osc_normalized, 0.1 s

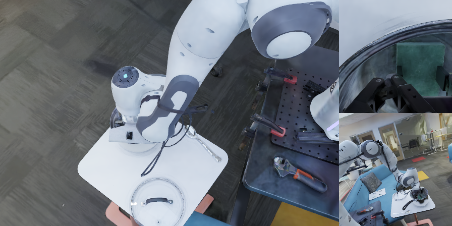R 577 199 18, 1 -1 -100, 96 29 0, 50. Camera 313 594 974, 17 -47 -87, -94 -34 0

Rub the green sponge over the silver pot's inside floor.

[0.005, -0.021, 0.002, 0.000, 0.000, 0.000, 0.79]
